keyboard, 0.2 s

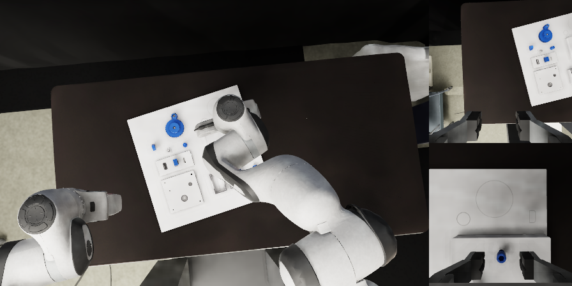R 42 1225 182, 1 100 0, 95 -1 31, 38. L -323 994 -54, -2 100 1, 100 2 7, 37. Camera 1285, 0 99 10, 100 0 0

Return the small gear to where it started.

R> a39 r6 w9 x1 L> x1
